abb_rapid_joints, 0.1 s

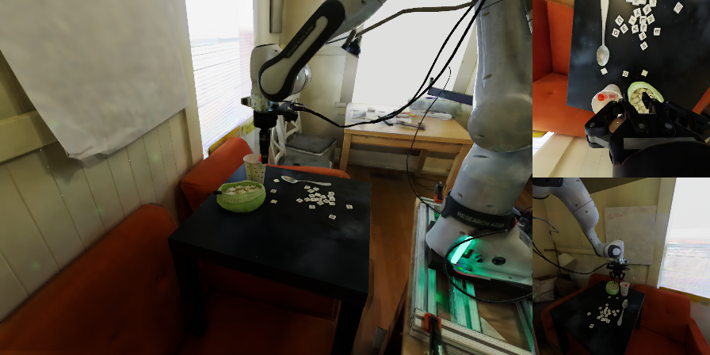R joints -24 22 17 -119 -9 139 -27, 581 -77 142, -1 0 -100, -44 90 0, 36. Camera 181 659 518, 42 -78 -47, -88 -48 0
MoveAbsJ [-23.9,21.9,16.7,-118.8,-8.5,139.2,-27.1], vmax, fine, tool0;
g_MoveTo 36.2;

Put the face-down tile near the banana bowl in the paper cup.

MoveAbsJ [-22.0,19.8,16.0,-127.1,-8.6,146.2,-16.7], vmax, fine, tool0;
g_MoveTo 36.4;
